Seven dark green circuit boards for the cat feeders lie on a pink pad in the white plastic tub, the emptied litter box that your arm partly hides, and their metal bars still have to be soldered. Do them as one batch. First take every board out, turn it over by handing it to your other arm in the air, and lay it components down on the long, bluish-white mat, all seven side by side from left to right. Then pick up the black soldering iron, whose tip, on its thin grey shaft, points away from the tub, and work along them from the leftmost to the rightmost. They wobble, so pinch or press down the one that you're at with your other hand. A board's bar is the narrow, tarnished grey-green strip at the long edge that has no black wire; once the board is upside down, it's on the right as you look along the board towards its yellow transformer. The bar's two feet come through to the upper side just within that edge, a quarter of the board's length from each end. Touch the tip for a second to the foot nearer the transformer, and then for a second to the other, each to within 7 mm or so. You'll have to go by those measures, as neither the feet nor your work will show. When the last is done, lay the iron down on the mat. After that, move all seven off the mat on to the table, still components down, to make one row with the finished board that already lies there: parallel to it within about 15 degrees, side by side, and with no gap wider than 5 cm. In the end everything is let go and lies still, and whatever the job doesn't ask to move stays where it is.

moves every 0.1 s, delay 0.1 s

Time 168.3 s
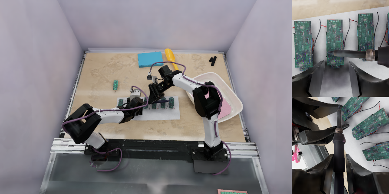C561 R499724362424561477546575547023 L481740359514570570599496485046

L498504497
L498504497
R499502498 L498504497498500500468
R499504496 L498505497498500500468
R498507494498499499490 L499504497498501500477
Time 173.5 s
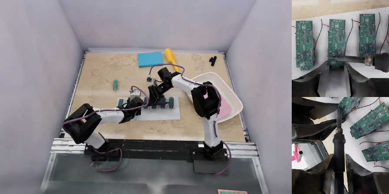C561 R499725361425562476547575546023 L481740360513570571599496486029

R504488528503501502490 L500503497
R506499523500501500490 L499503497
R505502514 L499503497
R502498510 L499503497
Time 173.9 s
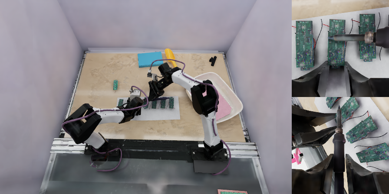C561 R500727368425562477549576543023 L481740360513570571599496486029

R501491507503499503490 L500503497
R500488508504499503490 L500503497
R500488508504500503490 L499503497
R500488508504500503490 L499503497
R500488508504500503490 L499503497
R500488508504500503490 L500503497
R500488507504500503490 L499503497
R500489507504499503490 L499503497
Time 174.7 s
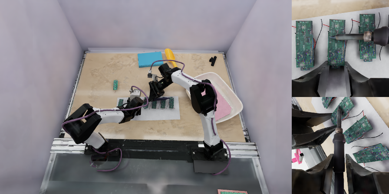C561 R500727369425562477549576543023 L481740360513570571599496486029

R499490504503499502490 L499503497
R498492501 L499503497
R498495498 L500503497
R499497497 L499503497
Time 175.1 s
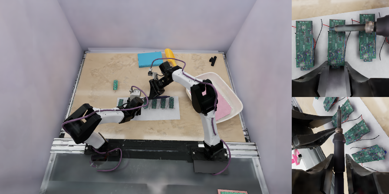C561 R500725370424562479548575546023 L481740360513570571599496486029

R499497497 L500503497
R499497498 L499503497
R499497498 L499503497
R499497499 L499503497
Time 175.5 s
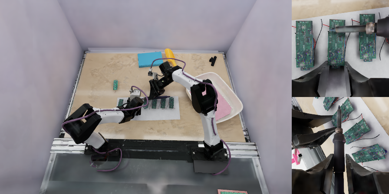C561 R501725370424562478548575545023 L481740360513570571599496486029

R499497499 L499503497
R499497499 L500503497
R499497500 L499503497
R500497500 L499503497
R500497500 L499503497
R500497500 L500503497
R499497500 L499503497
R499497500 L499503497
R500498500 L499503497
R501501501 L500503497
R502505501499500500490 L500503497
R502509501 L499503497
R503511501498500499490 L499503497
R503512501 L499503497
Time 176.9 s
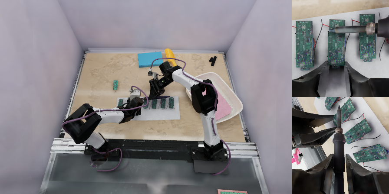C561 R500725370424561478547575545023 L481740360513570571599496486029

R503513501497500499490 L499503497
R503513501497500499490 L499503497
R503513501497500498490 L499503497
R502513501497501498490 L500503497
R502513501498501498490 L500503497
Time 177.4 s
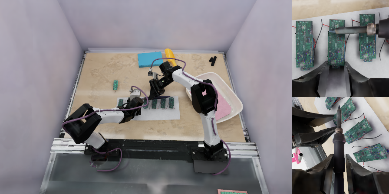C561 R501724370424561477547576545023 L481740360513570571599496486029

R502514501 L500503497
R502514501 L499503497
R501513501 L499503497
R501509501 L499503497
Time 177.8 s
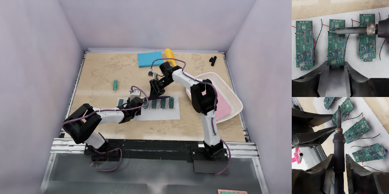C561 R501727370424561477548576544023 L481740360513570571599496486029

R500504501 L499503497
L499503497
L499503497
L499503497
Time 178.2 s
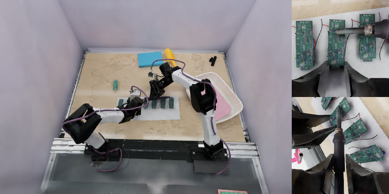C561 R501728370424561477548576544023 L481740360513570571599496486029

L500503497
L500503497
R501501499 L499503497
R501502499 L499503497
R501502499 L499503497
R501502499 L500503497
R501502499 L499503497
R501502499 L499503497
R501502499 L499503497
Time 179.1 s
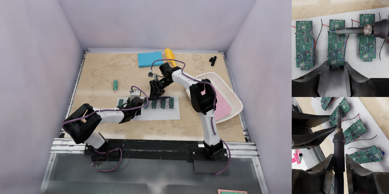C561 R501728370424561477548576544023 L481740360513570571599496486029

L499503497
L500503497
L499503497
L499503497
R501500500 L499503497
L500503497
L500503497
L499503497
L499503497
L499503497
L499503497
L499503497
L499503497
L499503497
R500488501502500501490 L499503497
R499478503505500502490 L500503497
R499470503507500503490 L500503497
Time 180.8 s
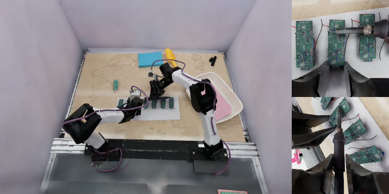C561 R501728370424561477548576544023 L481740360513570571599496486029

R498462504509500504490 L500503497
R500463501508499505490 L499503497
R502466499506498507490 L499503497
R505473496504497507490 L499503497499501500519
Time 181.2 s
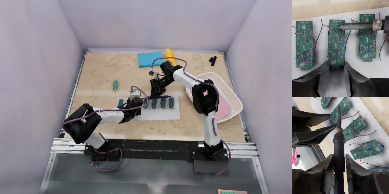C561 R503723370426565481551572547023 L481740360513570571599496486029

R507479494503497507490 L499503497499501500519
R510482494502496507490 L499503497499501500517
R510483494503496507490 L493505497499499503500
R509481495504495507490 L494499499501498502500
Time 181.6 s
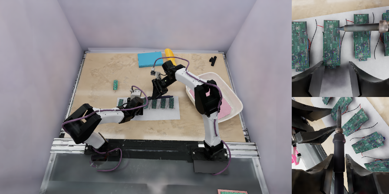C561 R506722369427565480552572545023 L483740359517570570598493484046

R509481493504495508490 L495493501502498500500
R509480493504494508490 L497483502504498497500
R509482493504494508490 L499473504507498494500
R508483494503495508490 L504467500507498495500
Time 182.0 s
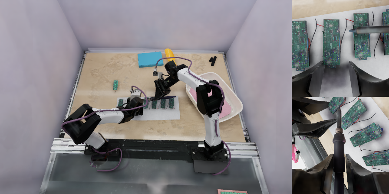C561 R510722367428566479552572546023 L482739358517570569598492483046

R508485493503495508490 L510463500507498496500
R505488493503495508490 L527469502505497497500
R503491493503495508490 L544473505505497499500
R499492495504495509490 L546481515506495498500
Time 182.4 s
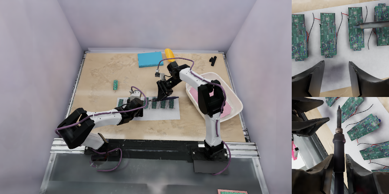C561 R514723366429566477552572547023 L487735355520571567598490481046

R497493496504496509490 L537491520506494499500
R495489499504497509490 L518495521507493499500
R494486502505497510490 L511492522508493498500
R493483504506497510490 L511482521510494496500
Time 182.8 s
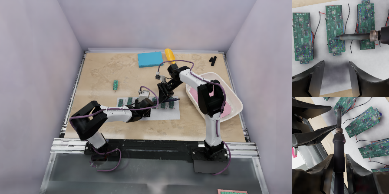C561 R515725363430566474552572546023 L494740355517574565598493482046

R493483505506497510490 L510480520510495495500
R493483505506498510490 L509480518509496495500
R493483504505498510490 L509480518509496496500
R493484504505498510490 L509481517509496496500
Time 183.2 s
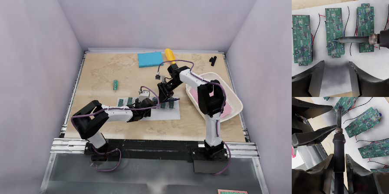C561 R515725364429566475551572547023 L494740356517573566598493483046

R493486502503498508490 L509480517509496496500
R494492500501498506490 L509481516508496496500
R496497499499499504490 L508482514507497496500
R497499499 L505488509505498497500
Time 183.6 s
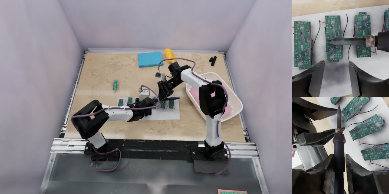C561 R514721365425562477545573551023 L496737359516570570599492485046

L501494503
L499498500
R500502500
R501503500 L500499498
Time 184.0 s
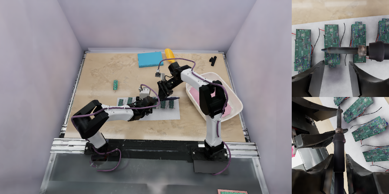C561 R513721365424561476543574551023 L497735361516567572599491486046

R501503500 L500499498
R501502500 L500499498
R501502500
R500502500 L500500498
R500502500 L499502498
R500502500 L499503498
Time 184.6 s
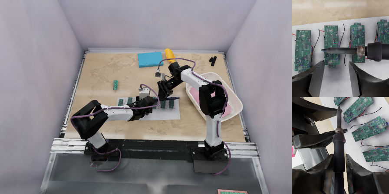C561 R513721365424561476543574551023 L497735361517566573599490486046

R501502500 L499503498
R500502500 L499502498
R500502500 L499503498
L499503498
L499502498
L499503498
L498508497498500502500
L497514496497500504500
R501505498499500499490 L495519495496500506500
R501507496498500498490 L494523495495499507500
R502510494498500498490 L494522495495499507500
R502512493497500498490 L495518496496499505500
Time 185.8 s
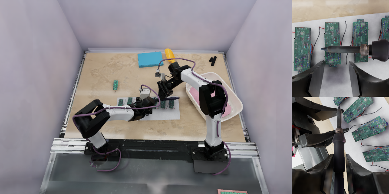C561 R513721365424561476543574551023 L496739360514569571599494487046

R503511493497501498490 L497511498498499503500
R502510495 L498507499
R502508496 L498506499
R501506498 L498507499
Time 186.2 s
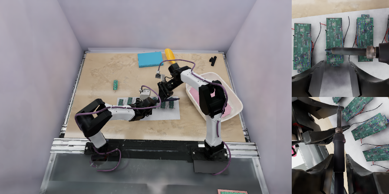C561 R513722363425561475544575549023 L495740360513570570599494487046

R502506498 L498507499
R502506498 L498507499
R502505498 L499506499
R501503499 L499506499
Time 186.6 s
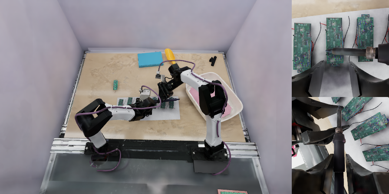C561 R514723363425561475544575549023 L495740359513570570599495487046

L499506499
L499505499
L499505499
L499505499
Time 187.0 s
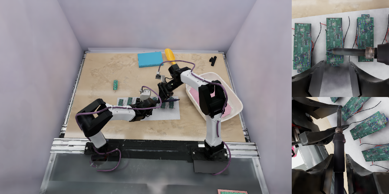C561 R514724363425561475545575549023 L495740359512569571599496487046

L499505499
R500502498 L499505499498500501468
R499504496 L499505499498500501468
R499508495499500499490 L499505499497501501476
R499508496499500499490 L501505498497501500487
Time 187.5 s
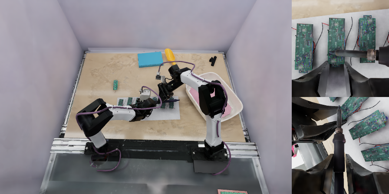C561 R514725362425561475545575548023 L495740360511569572599497488028

R499507498499499499490 L500504499497501500487
R498508498498499499490 L500504498497501500487
R498508498 L500504499
R498507498 L501504498
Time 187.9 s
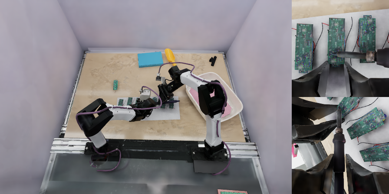C561 R514727362426562474547575547023 L495740360511569572599497488028

R498503498 L501504498
R498503499 L501504498
R498503499 L500504498
R498503499 L500504498
R498503499 L501504498
R498502499 L501504498
R498502499 L500504498
R498502499 L500504499
R498502499 L500504499
R498502499 L501504498
R499502499 L501504498
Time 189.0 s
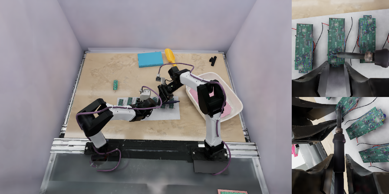C561 R514728362426561473546576546023 L495740360511569572599497488028

L501504498
L500504498
L501504498
L500504498
L500504498
L500504498
L500504498
L500504498
L500504498
L501504498
L500504498
L500504498
R500491501503500500490 L500504498
R500481503506500502490 L501504498
R499473503508500502490 L501504498
R499466504510500503490 L500504498
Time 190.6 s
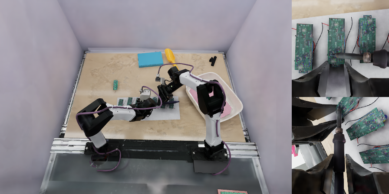C561 R514728361426562473546575547023 L495740360511569572599497488028

R500467511509500503490 L500504498
R502469519506501504490 L500504498
R504472527503502504490 L500504498
R505479529500502504490 L500504498
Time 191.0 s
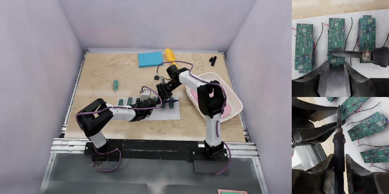C561 R512724364427564476547572552023 L495740360511569572599497488028

R508494523496502502490 L500504498
R511502518494502501490 L501504498
R510500510495502502490 L500504498
R508495507497501503490 L500504498
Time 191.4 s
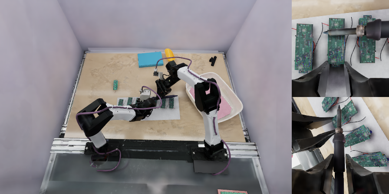C561 R512727371428565475548572550023 L495740360511569572599497488028

R506488505499501504490 L500504498
R506488504499502504490 L501504498
R506488504499502504490 L501504498
R506488504499502504490 L500504498
